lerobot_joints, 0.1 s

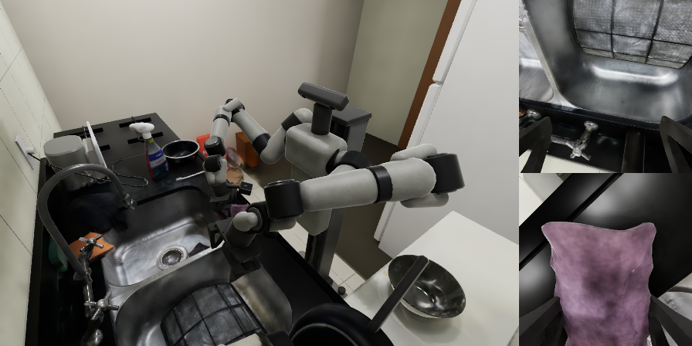R joints 45 118 83 -145 41 3 -79, 326 -105 207, -19 17 -97, 66 75 1, 65. L joints 10 129 49 -124 0 -48 -38, 481 174 346, 34 -22 -91, 1 97 -24, 89. Torso joints 560. Base. Camera 616 524 843, -46 -69 -56, -83 55 0
{"right_j1.pos": 45.4, "right_j2.pos": 118.5, "right_j3.pos": 82.9, "right_j4.pos": -145.2, "right_j5.pos": 41.4, "right_j6.pos": 3.4, "right_j7.pos": -79.4, "right_grip.pos": 73, "left_j1.pos": 10.1, "left_j2.pos": 128.5, "left_j3.pos": 49.2, "left_j4.pos": -124.4, "left_j5.pos": 0.4, "left_j6.pos": -48.1, "left_j7.pos": -38.1, "left_grip.pos": 99, "t1.pos": 560.0, "forward.pos": 0.0, "left.pos": 0.0, "turn_left.pos": 0.0}

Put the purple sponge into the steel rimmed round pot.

{"right_j1.pos": 44.6, "right_j2.pos": 118.4, "right_j3.pos": 82.9, "right_j4.pos": -145.1, "right_j5.pos": 42.3, "right_j6.pos": 3.3, "right_j7.pos": -79.9, "right_grip.pos": 67, "left_j1.pos": 10.2, "left_j2.pos": 128.5, "left_j3.pos": 49.2, "left_j4.pos": -124.4, "left_j5.pos": 0.4, "left_j6.pos": -48.1, "left_j7.pos": -38.1, "left_grip.pos": 100, "t1.pos": 560.0, "forward.pos": 0.0, "left.pos": 0.0, "turn_left.pos": 0.0}
